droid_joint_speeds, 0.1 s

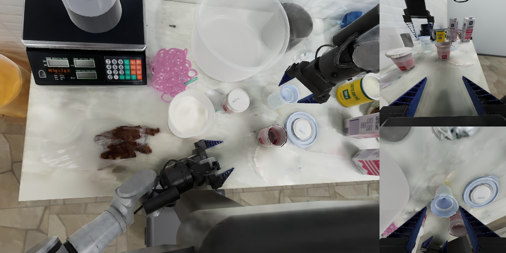R joints -59 -67 53 -97 -81 83 -6, 367 -267 105, 0 1 -100, -67 -74 -1, 84. L joints 6 38 -54 -100 -28 -22 58, 163 -51 35, 34 -93 -17, -94 -34 0, 94. Camera 149 199 700, 17 -19 -97, -4 -98 18

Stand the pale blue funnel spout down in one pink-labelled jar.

[-0.01, 0.00, -0.01, -0.01, 0.00, 0.00, 0.01, 0.59, 0.00, 0.00, 0.00, 0.00, 0.00, 0.00, 0.00, 0.09]
